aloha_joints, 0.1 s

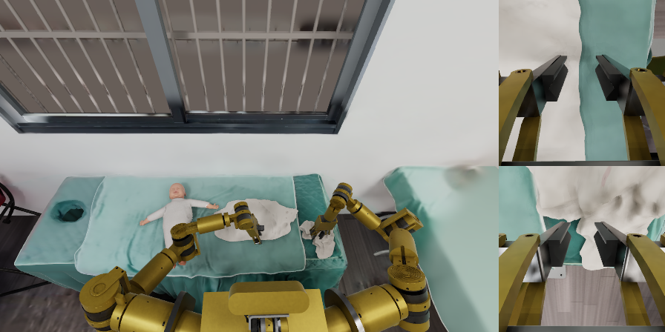R joints -45 46 53 -104 62 114 53, 378 -356 69, 0 -1 -100, 2 -100 0, 29. L joints 21 103 -13 -52 -66 77 13, 390 -44 38, -1 -27 -96, -100 1 0, 35. Camera -87 47 1286, 62 -3 -78, -3 -100 1
[0.372, 1.793, -0.226, -0.905, -1.159, 1.339, 0.233, 0.38, -0.786, 0.801, 0.925, -1.812, 1.076, 1.986, 0.925, 0.32]

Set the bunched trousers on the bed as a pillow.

[0.363, 1.787, -0.193, -0.907, -1.173, 1.321, 0.220, 0.40, -0.790, 0.805, 0.920, -1.800, 1.068, 1.980, 0.915, 0.33]
